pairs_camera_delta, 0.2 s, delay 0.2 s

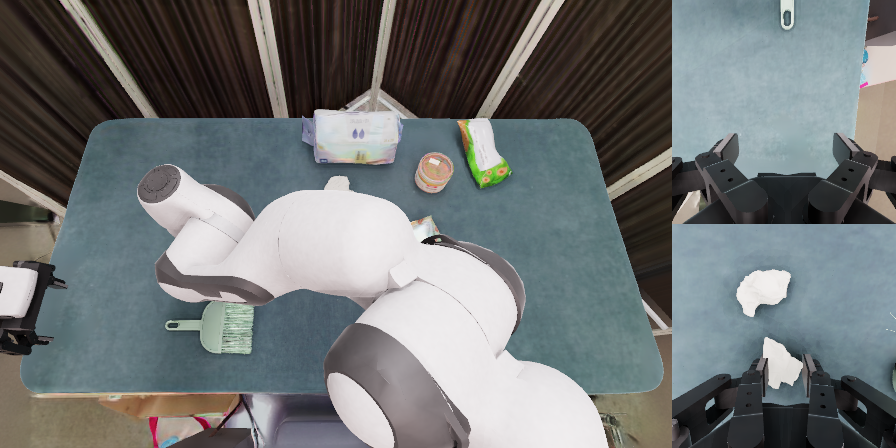R -267 63 843, -1 38 93, 15 92 -37, 29. L -503 157 643, -1 38 93, 1 93 -38, 85. Camera 833, 1 -38 -93

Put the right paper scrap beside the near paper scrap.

R: position x=+2 y=+1 z=-1 rotation rx=+0.0 ry=+0.1 rz=-0.1 grip=+16 | L: position x=+0 y=+0 z=+0 rotation rx=+0.0 ry=+0.0 rz=+0.1 grip=-18
